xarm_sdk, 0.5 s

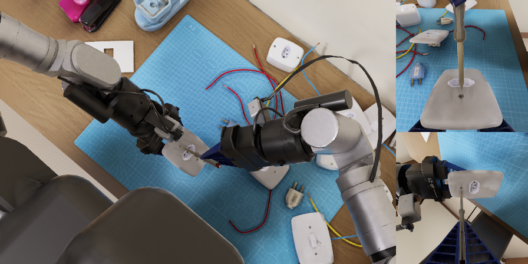R 253 43 175, -49 58 -65, 8 -72 -69, 10. L 244 101 72, 7 -79 -61, -100 -10 0, 37. Camera 152 -17 1127, 14 11 -98, 64 -77 0
right.set_servo_cartesian([253.1, 43.2, 174.6, -133.3, 17.6, 24.1])
right.set_gripper_position(80)
left.set_servo_cartesian([243.9, 101.5, 72.4, 179.8, -52.3, -84.4])
left.set_gripper_position(301)

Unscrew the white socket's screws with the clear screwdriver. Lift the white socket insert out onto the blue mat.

right.set_servo_cartesian([252.8, 44.4, 166.1, -130.7, 16.9, 24.4])
right.set_gripper_position(0)
left.set_servo_cartesian([243.8, 101.4, 72.5, 179.8, -52.3, -84.4])
left.set_gripper_position(161)
